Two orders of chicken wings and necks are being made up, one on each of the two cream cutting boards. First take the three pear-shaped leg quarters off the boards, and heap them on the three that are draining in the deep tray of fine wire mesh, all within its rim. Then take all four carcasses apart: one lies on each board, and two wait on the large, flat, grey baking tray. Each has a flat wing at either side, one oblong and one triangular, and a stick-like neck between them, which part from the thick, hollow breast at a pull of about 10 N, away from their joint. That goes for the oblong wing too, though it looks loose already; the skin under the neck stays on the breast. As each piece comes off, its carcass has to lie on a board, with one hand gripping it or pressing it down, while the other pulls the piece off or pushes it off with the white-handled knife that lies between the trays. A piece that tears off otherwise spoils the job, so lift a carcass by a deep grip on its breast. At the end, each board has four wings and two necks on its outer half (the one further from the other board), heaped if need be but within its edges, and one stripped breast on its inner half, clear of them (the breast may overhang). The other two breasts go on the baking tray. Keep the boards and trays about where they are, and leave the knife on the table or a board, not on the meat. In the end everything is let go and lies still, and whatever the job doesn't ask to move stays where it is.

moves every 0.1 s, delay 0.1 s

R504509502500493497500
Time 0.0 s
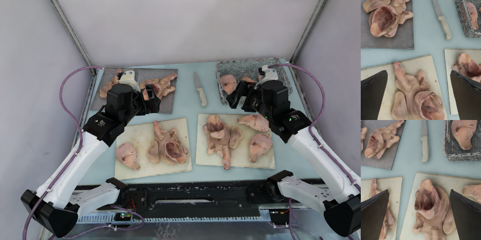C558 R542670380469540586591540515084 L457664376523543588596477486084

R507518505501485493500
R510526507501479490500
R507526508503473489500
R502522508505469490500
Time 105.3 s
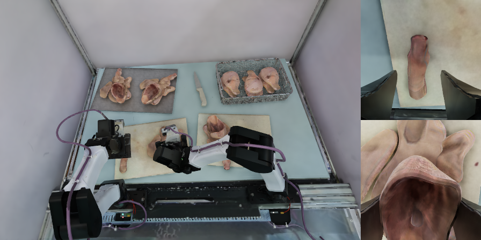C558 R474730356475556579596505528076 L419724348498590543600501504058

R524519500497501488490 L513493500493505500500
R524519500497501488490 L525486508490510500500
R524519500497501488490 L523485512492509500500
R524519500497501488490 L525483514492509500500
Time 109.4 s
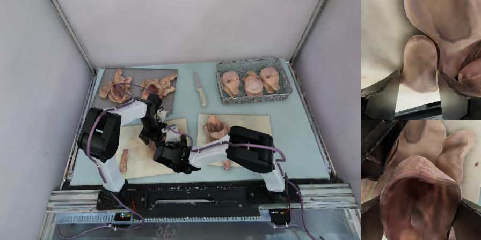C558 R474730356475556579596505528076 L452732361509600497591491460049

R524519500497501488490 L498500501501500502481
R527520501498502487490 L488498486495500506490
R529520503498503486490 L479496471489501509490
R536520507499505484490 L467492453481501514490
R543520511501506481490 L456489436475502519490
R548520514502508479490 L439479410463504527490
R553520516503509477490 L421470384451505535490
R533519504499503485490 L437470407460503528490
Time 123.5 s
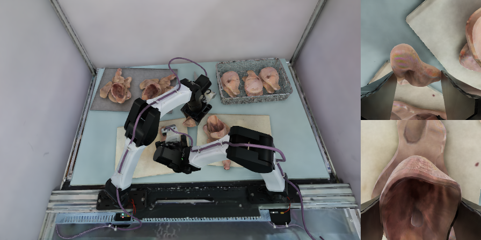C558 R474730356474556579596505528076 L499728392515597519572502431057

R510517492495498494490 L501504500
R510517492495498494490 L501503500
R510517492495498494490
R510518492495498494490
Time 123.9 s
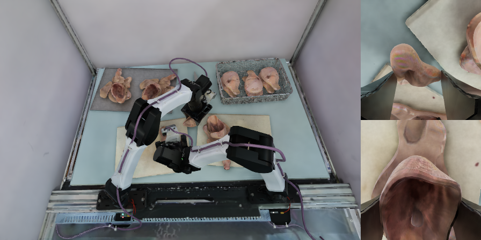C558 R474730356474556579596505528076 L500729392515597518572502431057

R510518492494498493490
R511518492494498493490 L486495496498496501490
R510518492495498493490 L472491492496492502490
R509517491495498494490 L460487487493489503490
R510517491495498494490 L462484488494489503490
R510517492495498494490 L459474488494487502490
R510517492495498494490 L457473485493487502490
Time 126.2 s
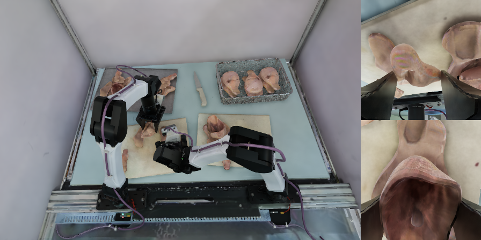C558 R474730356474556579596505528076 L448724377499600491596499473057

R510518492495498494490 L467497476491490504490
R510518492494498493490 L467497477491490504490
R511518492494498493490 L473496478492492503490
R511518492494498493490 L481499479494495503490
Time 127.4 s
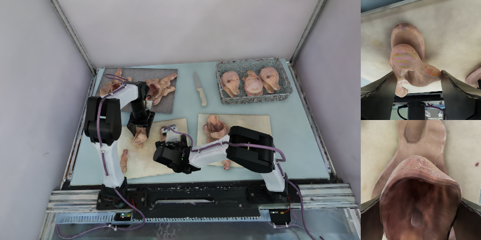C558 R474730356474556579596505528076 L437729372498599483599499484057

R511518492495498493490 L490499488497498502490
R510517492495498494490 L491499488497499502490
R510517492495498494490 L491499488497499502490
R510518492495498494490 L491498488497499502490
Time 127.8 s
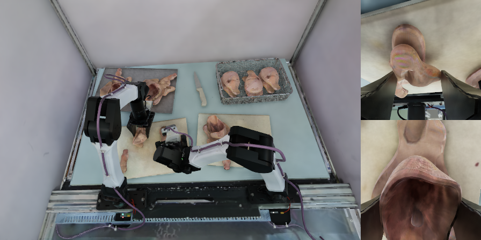C558 R474730356474556579596505528076 L437730373498599484599499484057

R510518492495498494490 L492498488497499502528
R510518492494498493490 L492498489496499502528
R511518492494498493490 L495498492497500501524
R511518492494498493490 L500496497
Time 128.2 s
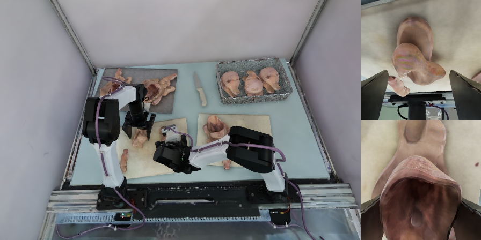C558 R474730356474556579596505528076 L434730370497598481599501486083

R510517491495498494490 L503496500
R509517491495498494490 L503497501
R509517491495498494490 L503497501
R510517492495498494490 L503497502
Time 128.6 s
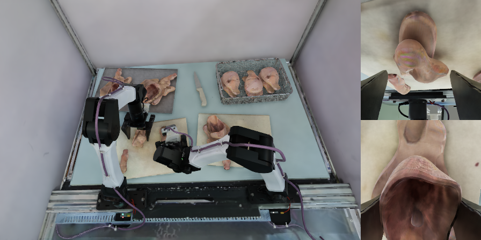C558 R474730356474556579596505528076 L434730369496598480599501486083

R510517492495498494490 L503498502
R510517492495498494490 L502499502
R510518492494498493490 L502500502
R511518492494498493490 L501500502
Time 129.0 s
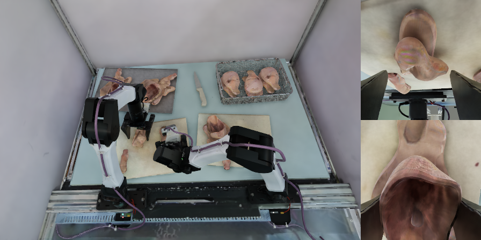C558 R474730356474556579596505528076 L434729369497598481599501485083

R510517492495498494490 L501500502
R510517491495498494490
R510517491495498494490 L501500502
R510517492495498494490
R510517492495498494490
R510518492494498494490
R511518492494498493490
R510518492494498493490
R510517491495498494490
R510517491495498494490
R504505497498499498490
R498493503502500502490
R493480507504502506490
R487467510507503511490
R481454513509504515490
R476441517512506520490
R476441517512506520490
R476442517512505520490
R476442517512505520490
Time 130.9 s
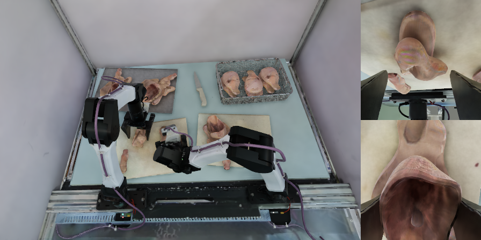C558 R474730357474556579596505528076 L434729370497598481599500485083

R477442516512506520490
R477443516511506520490
R477443516511506520490
R478444517511506519490
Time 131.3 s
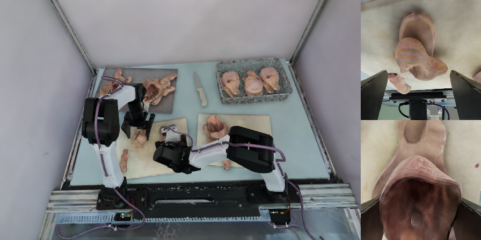C558 R473730357474556579596505528076 L434729370497598481599500485083

R478445516511506519490
R480448515510505518490
R482455513509505515490
R488470509506503511490
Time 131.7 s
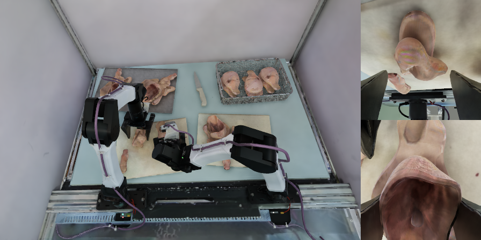C558 R469719359470547583595515526076 L434729370497598481599500485083

R494488505503502505490
R497499502 L500501498
R496500500 L500502497
R495502499 L500502498
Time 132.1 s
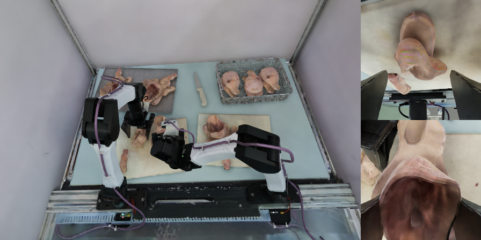C558 R469716361471543585596517524076 L434729370497598482599500485083

R495502499 L500502498
R496503499 L500502498
R496503499 L500502498
R496503499 L500502498
R496503499 L500501498
R497503499 L500501498
R497503499 L500501498
R497503498 L500501498
R497503499 L500501498
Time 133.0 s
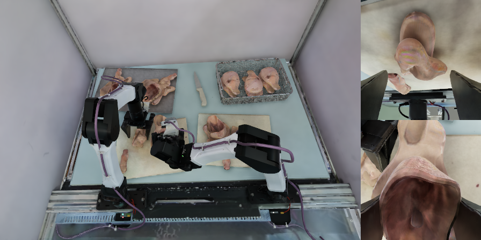C558 R468715361471543586595518524076 L434729370497598482599500485083

R497503499
R497503499
R498503499
R498502499
R498502499
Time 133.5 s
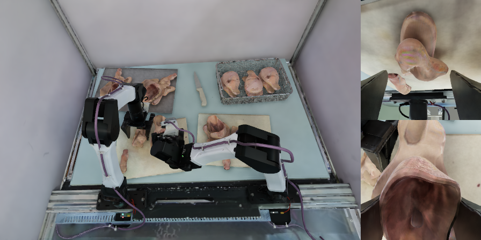C558 R468716361470543585595518524076 L434729370496598482599501485083

R504501497499501500490 L501485499
R510499495499502500490 L500470499
R513499494499503500490 L500462499
R527496488498506498490 L501465499
R542495483497509496490 L502472499
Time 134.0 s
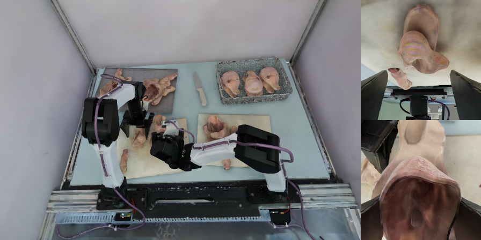C558 R467715361470542586595522522076 L433725370495598480599502485083

R543496483497508494490 L502479499
R556497480497510491490 L504480516508502498500
R566499481498513488490 L506478532513505496500
R578504480498515485490 L508475546518507495500
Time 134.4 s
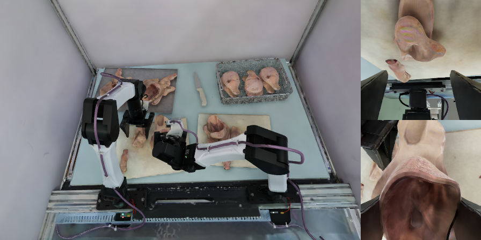C558 R470710356470543585593531518076 L435722370497598480599500484083

R572507486499514483490 L506479538515506496500
R562509492501512483490 L502485526511504497500
R565507493502513483490 L503488528511505497500
R574506489502515482490 L506486539514506496500
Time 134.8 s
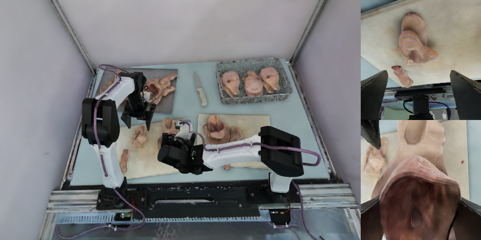C558 R477709352474547584594532511076 L437719377499599489598498480083

R584501484502516481490 L509483550518508495500
R577500488503514481490 L507488542515506496500
R568502495505512481490 L504494529510504497500
R573506497505513479490 L504495531511505497500
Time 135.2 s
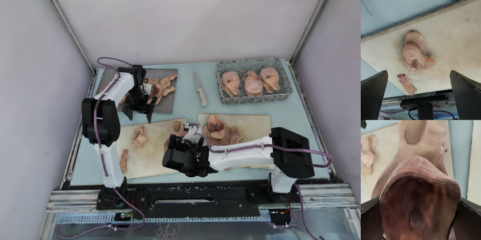C558 R486706347481552583594534501076 L439715386503600500597497474083

R583507495504515478490 L507493542514506496500
R579506496505513477490 L506492541514506496500
R585502495505513477490 L507490547517506496500
R574502499507510477490 L505492536513505497500
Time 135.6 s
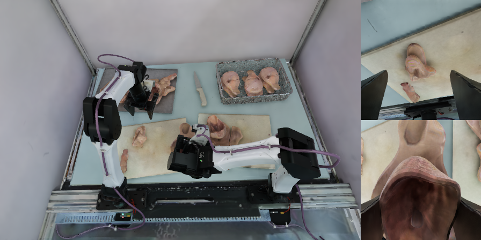C558 R493707345488555582594533492076 L440715393506600506595496470083

R568503500508508477490 L504493530511504498500
R576505501507509475490 L505493537513505497500
R586505500506512475490 L507492546516506495500
R583504501507511474490 L507492543515505496500
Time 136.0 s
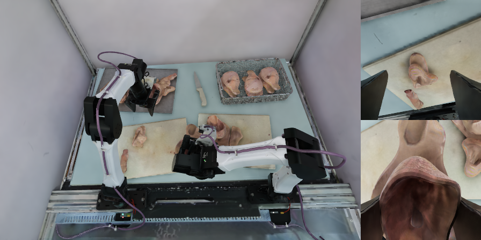C558 R500707344493557582593534485076 L442714398508599512594496466083

R574503502507508474490 L505492535513504497500
R578503502507508474490 L506491537514505497500
R572503503507507474490 L504491533513504497500
R571503503507506473490 L504491532512503497500
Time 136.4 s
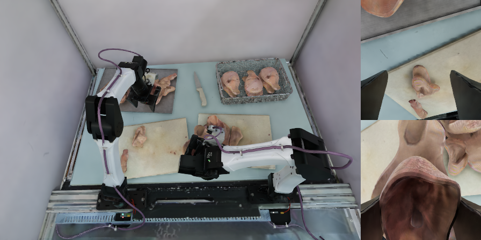C558 R506708343498559581592533479076 L443714403511598517593496462083

R578504505506507472490 L505492539514504496500
R573504505506506473490 L505492535513503497500
R585506505505508472490 L507492546517505495500
R578504505505507472490 L505492538515504496500
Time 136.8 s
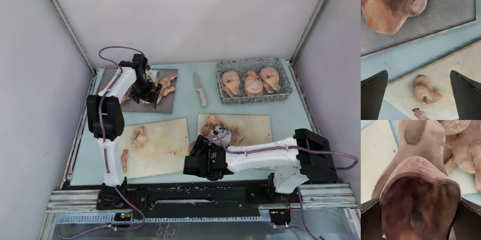C558 R512708343501559581591533474076 L445715409514596523591496459083

R572504505505506472490 L504490534513503497500
R579506504503507471490 L504490541515504496500
R574506503503506472490 L503489537514503497500
R572506503503505471490 L502490534513502497500
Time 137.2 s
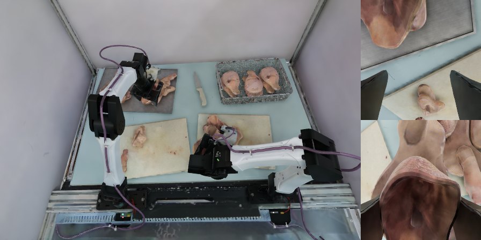C558 R516708344505559580589533470076 L446715413517595527590497456083

R564504501503503471490 L500489527511501498500
R573509503502505471490 L502490537514503497500
R572509503502505471490 L502490536513503497500
R585513505501508471490 L505491547517504495500
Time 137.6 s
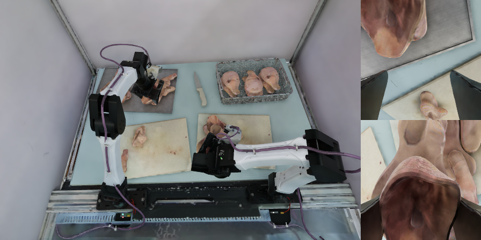C558 R520709345508559580589532467076 L447715417519593530589497454083

R576510502501506471490 L502490540515503496500
R583513502499508471490 L504490548518504495500
R573510499499505471490 L501488542516503496500
R568509497499504471490 L499486539515502497500
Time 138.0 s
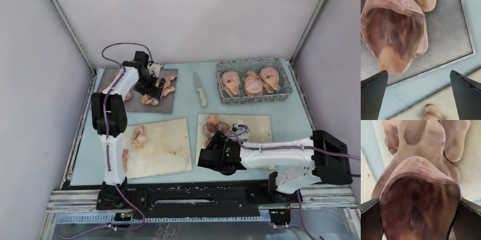C558 R528711348514560579586532460076 L449717423523591535587498450083

R573512498497504471490 L500487544517503496500
R583517500496507470490 L502488553520505495500
R582517499496506470490 L501488550519504495500
R571514493496503470490 L499488540516503496500
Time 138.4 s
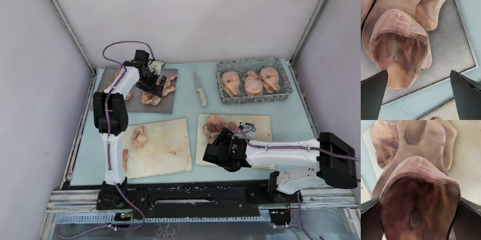C558 R538713351522560577582532453076 L451718431527587542584500446083

R568515492494502471490 L500486543517503496500
R563514491495502472490 L500483540516503496500
R576519493493505471490 L499484537515502496500
R570517490493504471490 L497485530512501497500
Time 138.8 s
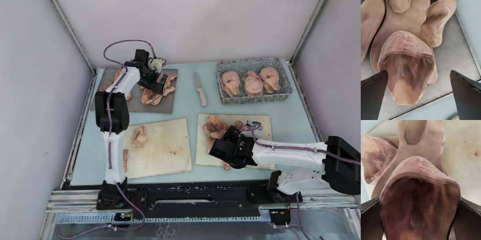C558 R542714353523560577581531451076 L452718435530584545583501444083

R576520491492506471490 L496486525511500498500
R579522491491507472490 L496486523510500498500
R571521489491505473490 L496486523510500498500
R562518484490503473490 L496487520509500498500
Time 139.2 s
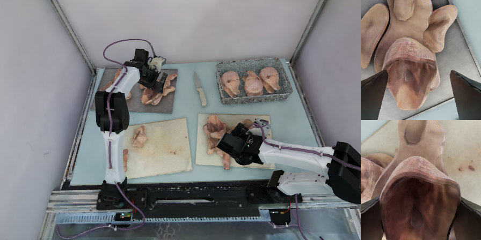C558 R552716357531559575578529444076 L452718437531582548582502443083

R554525481488501474490 L496489515507499499500
R555531483488503476490 L498492509504500499500
R561536482488505476490 L501496503
R556531478487504476490 L502497500
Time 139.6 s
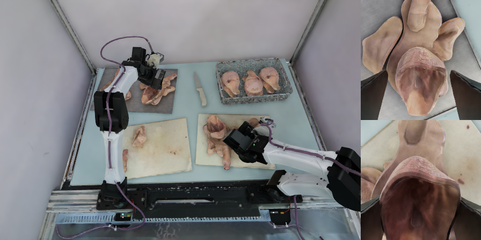C558 R558719359536558573577527442076 L451715442532578553583504444083

R543523476488501478490 L501501498
R534516476488499480490 L500502497
R534515476488500481490 L500502497
R536517473487500480490 L500502497
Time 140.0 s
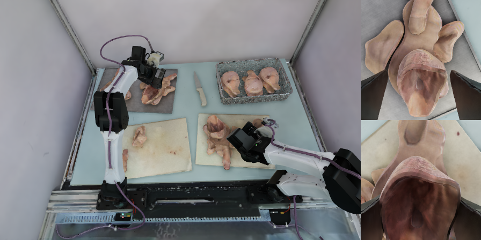C558 R562722360538557573576525441076 L451714443532578554582505444083

R537517472487501480490 L500502497
R536516473488502481490 L500502497
R532511477489502482490 L500502497
R528506481491502484490 L500502497
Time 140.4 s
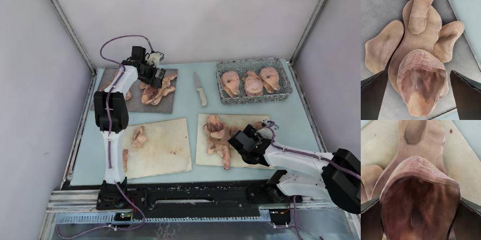C558 R564725358540558571578519440076 L451714443532578554582505444083

R524503485493502486490 L500502497
R521503487494501488490 L500502497
R517510488494501490490 L500502497
R514515490495500492490 L500502498
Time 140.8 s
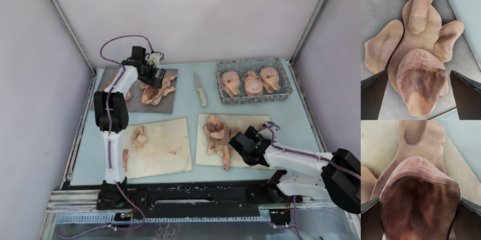C558 R568725356545557569578512439076 L451714442532578554582505444083

R510518492495500495490 L500502498
R505515495497500497490
R501510499
R499511496497499501490
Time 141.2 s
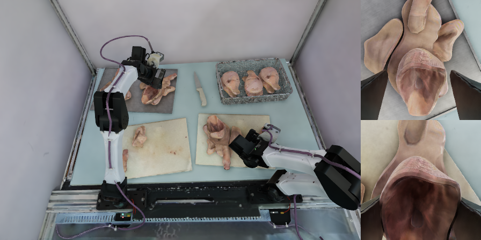C558 R571729355549555567578505438076 L451715442532578553582504444083

R499512492495499502490
R499514489492498502490
R499515487491498502490
R499515487491498502490
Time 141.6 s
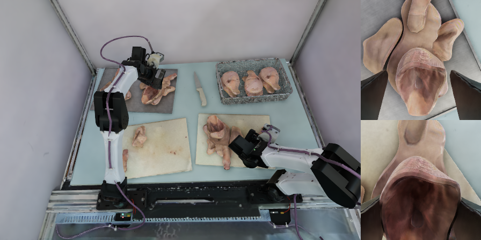C558 R572729355550554568578506438076 L451715442532578553582504444083

R499515487491498502490
R499515487491498502490
R499514487491498502490
R499514487490498502490
R499514487490498502490
R499514487491498502490
R499514487491498502490
R499514488491498502490
R499513488491498502490
R498513489491498503490
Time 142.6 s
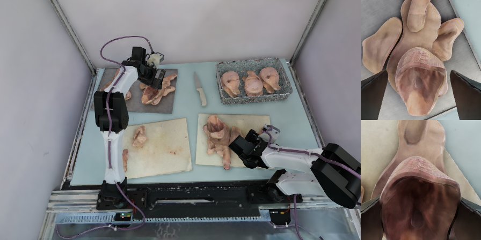C558 R572730355549554568578506438076 L451715442532579553582504444083

R498512489491498502490
R499512489492498502490
R499512489492499502490
R499512489492499502514
R499511489492499502508
R499511489492498502507
R500511489492498501500
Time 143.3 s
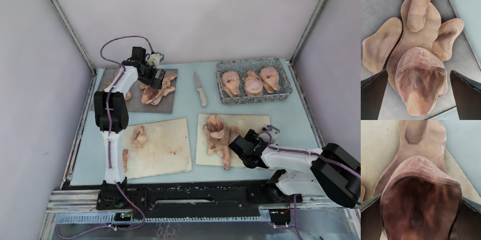C558 R571730355549554568579507438082 L451715442532579553582504444083

R500511489492499501500
R500511489492499502500
R499511489492499502500
R497502498498500502500
R495493508505501502500
R495491507500500506500
R494491507494500510500
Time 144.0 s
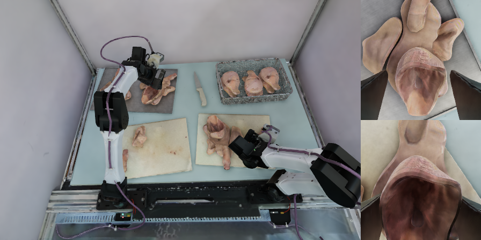C558 R571730355549554568579506439082 L451715442532579553582504444083

R494490506489499514500
R492489506486498515500
R491488504485495515500
R490488504485494515500
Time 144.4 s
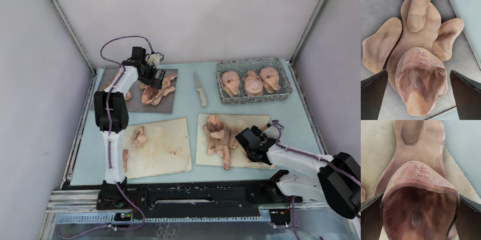C558 R572729355543569559576508435083 L451715442532579553582504444083

R494471505489494510500
R498453507493495505500
R498455508498495501500
R498466508501496501500
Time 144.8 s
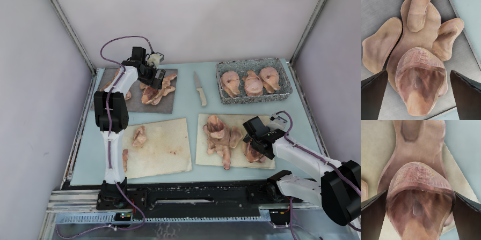C558 R572722355536579550577505436084 L451715442532579553582504444083

R497480507502497501500
R497486508503499501500
R496485510504499501500
R497485510504499501500
